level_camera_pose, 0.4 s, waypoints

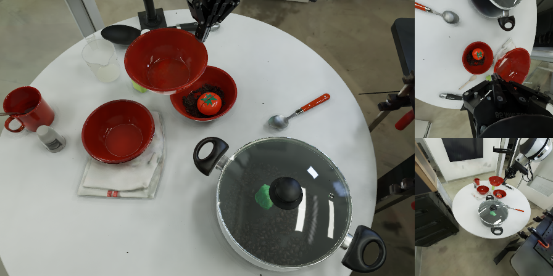R -21 456 468, -35 90 -27, -70 -45 -56, 1. Camera 667, -2 89 46, 100 2 0
R495614367465590473430455444001

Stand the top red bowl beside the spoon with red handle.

R532613390477591465449458425000
